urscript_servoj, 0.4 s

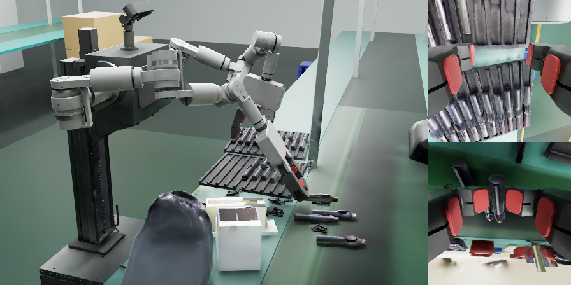R joints 4 111 -16 -43 -104 -62 60, 689 -40 61, 54 11 -83, -19 98 1, 3. L joints -155 -72 140 -86 -75 125 31, 365 359 93, -25 0 -97, -97 7 25, 106. Camera 935 -1681 852, -32 88 -34, 94 34 0
servoj([0.0635, 1.9381, -0.2800, -0.7451, -1.8118, -1.0774, 1.0523]) # right
rq_move(248) # right
servoj([-2.7089, -1.2628, 2.4411, -1.5019, -1.3070, 2.1871, 0.5454]) # left
rq_move(0) # left

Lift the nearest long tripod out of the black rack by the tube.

servoj([0.0386, 1.9405, -0.2929, -0.7439, -1.8290, -1.0610, 1.0629]) # right
rq_move(255) # right
servoj([-2.6676, -1.2477, 2.4493, -1.5252, -1.2869, 2.1632, 0.5499]) # left
